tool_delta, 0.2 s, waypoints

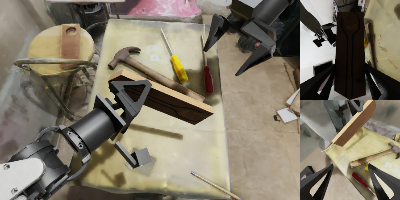R 163 329 264, -55 66 -51, -60 11 80, 89. L -19 334 175, 66 25 71, -34 94 -1, 73. Camera 513, 0 90 44, 100 0 0

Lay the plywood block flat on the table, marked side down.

R513495493495511511501 L499493500513498514459
